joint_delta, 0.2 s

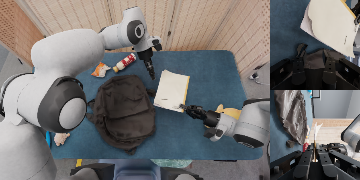R joints -13 10 -22 -157 80 91 58, 370 -220 166, 42 90 -13, 6 12 99, 5. L joints -1 38 -24 -86 -15 101 12, 541 -68 174, -48 -32 -81, -82 -16 55, 37. Camera 149 -22 856, 40 5 -91, 5 -100 -4

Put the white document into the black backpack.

R516544527574442444524495 L573484498470427425519507
